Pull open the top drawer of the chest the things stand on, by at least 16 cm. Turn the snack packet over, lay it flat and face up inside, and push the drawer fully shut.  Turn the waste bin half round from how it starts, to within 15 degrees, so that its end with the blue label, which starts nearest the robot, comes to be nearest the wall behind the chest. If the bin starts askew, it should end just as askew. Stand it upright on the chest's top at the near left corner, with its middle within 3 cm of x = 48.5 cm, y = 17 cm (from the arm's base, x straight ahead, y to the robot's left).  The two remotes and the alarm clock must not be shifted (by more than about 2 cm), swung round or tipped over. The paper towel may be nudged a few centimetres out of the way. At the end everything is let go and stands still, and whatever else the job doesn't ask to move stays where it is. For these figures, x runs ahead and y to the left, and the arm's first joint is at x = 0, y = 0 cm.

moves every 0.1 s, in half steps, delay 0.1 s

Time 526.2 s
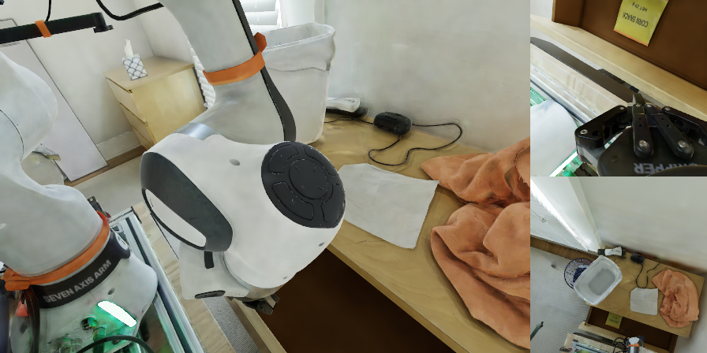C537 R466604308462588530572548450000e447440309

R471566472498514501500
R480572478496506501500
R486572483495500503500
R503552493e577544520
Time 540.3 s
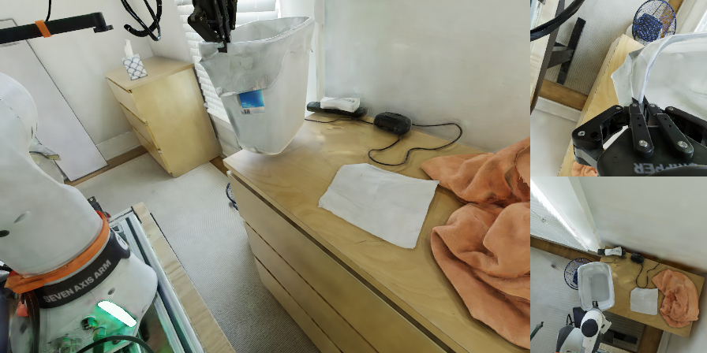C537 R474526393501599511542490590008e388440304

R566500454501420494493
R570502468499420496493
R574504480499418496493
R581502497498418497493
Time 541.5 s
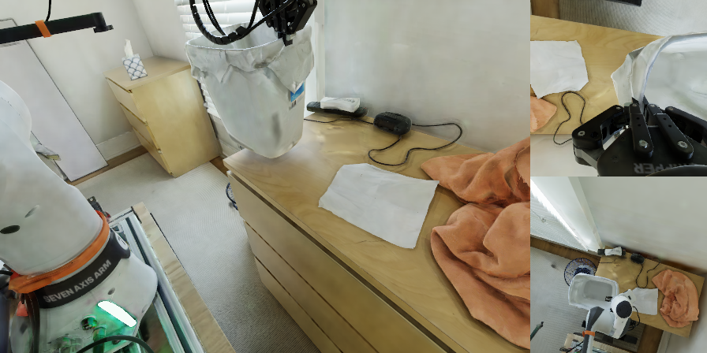C537 R506528393492599510425488566008e419435314

R565508576491418501493
R556508580491418501493
R550508582491420501493
R539510585491420501493
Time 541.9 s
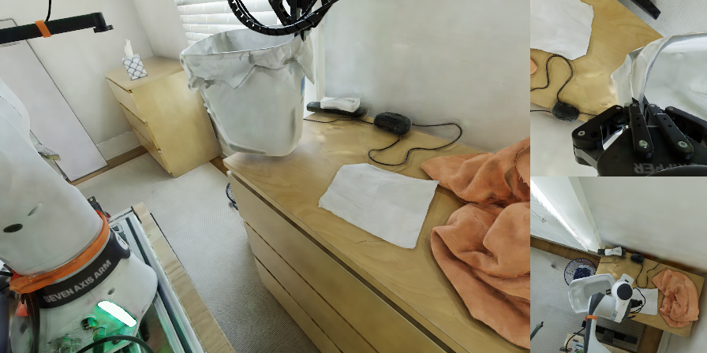C537 R514530405490599506405489530008e432437323

R532510588491420501493
R524512581491428501493
R519512572491434501493
R516508545491456501493
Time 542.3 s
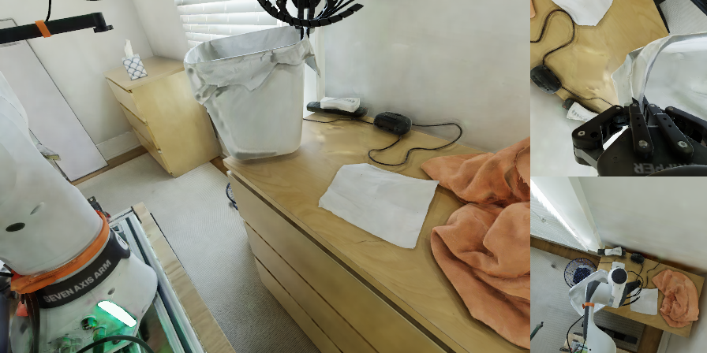C537 R516532416490599502401490497008e439441331

R513504522491474501493
R513498505493488500493
R511496495493494500493
R510496493493496500493
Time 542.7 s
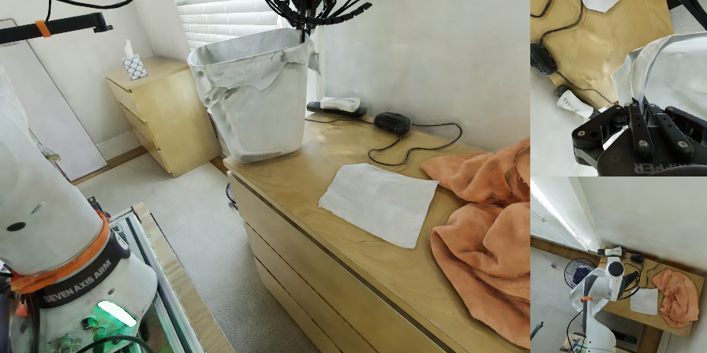C537 R517533421490599500402490483008e444444335

R505498494493498500493
R503500498
hold
hold
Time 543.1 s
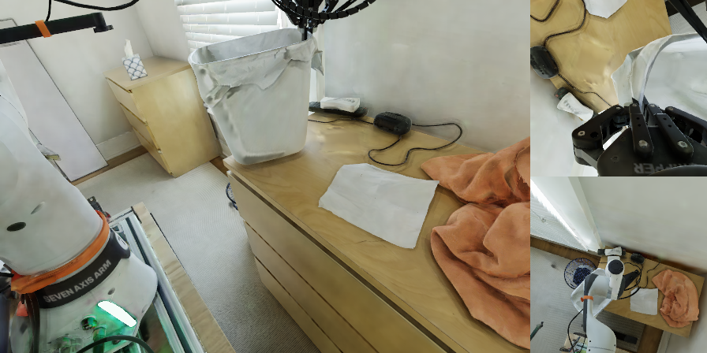C537 R518532420490599497402489482008e444444336

hold
hold
R499506506500496500493
R498512511500492500493
R500518510500492500493
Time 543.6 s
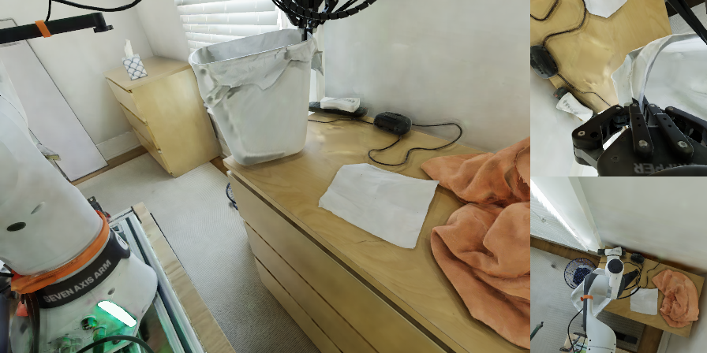C537 R518533421490599496402489481008e445445337

R500520507500494500493
R502516503
R503514500
R503512500502496499540
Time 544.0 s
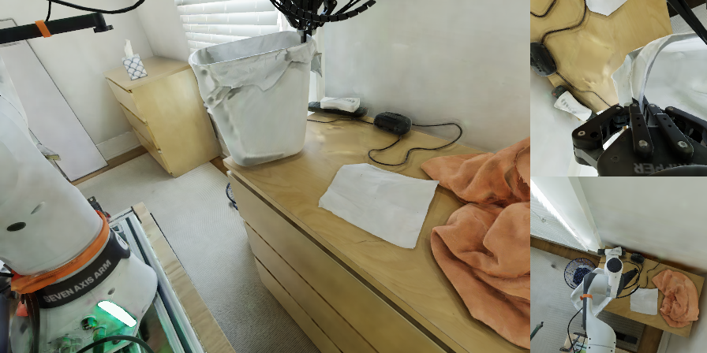C537 R518534422489599496403489480008e446445337

R503512500502496499540
R503512500502498499540
R503510500502498499531
R503508500502500499521
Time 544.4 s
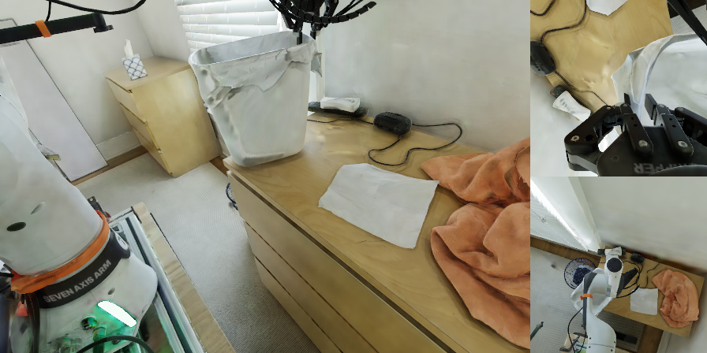C537 R518535421489599495403488479038e446445337

R503504500502500499512
hold
hold
hold
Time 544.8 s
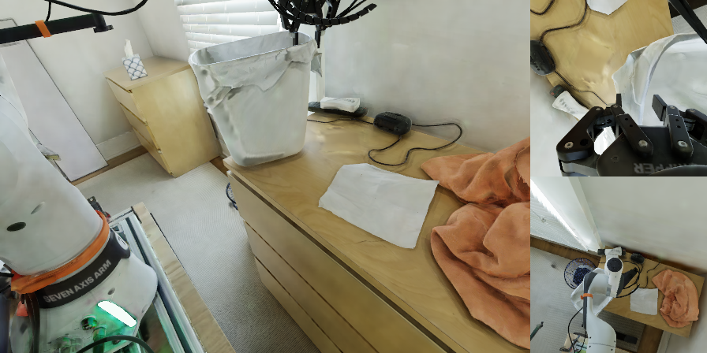C537 R518535422489599496403488478051e446446338

hold
hold
hold
hold
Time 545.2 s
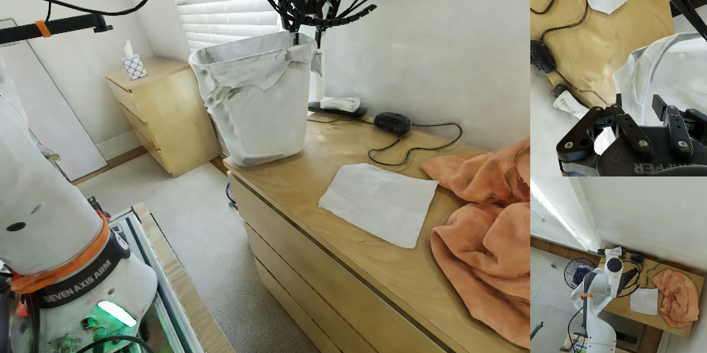C537 R518536422489599496403489478051e446445338

hold
R500480500
R502462499
R506434498
R509410496
R516390481498500501508
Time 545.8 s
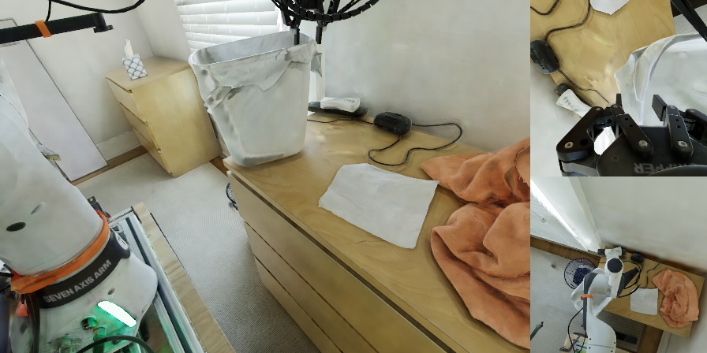C537 R520530422491600497403491479051e445445336

R523382467498500504508
R533388443498500504528
R539396427496500505522
R538414425496500505528
